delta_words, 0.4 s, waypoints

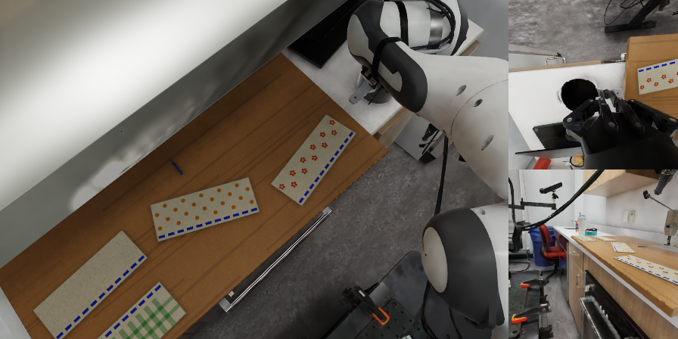R 289 786 546, 2 100 1, -79 2 -61, 20. Camera 907, 0 93 38, 100 0 0

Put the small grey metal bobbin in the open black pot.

R right 36 down 10 away 64 tipnear 1 ccw 1 tipleft 1 close 20
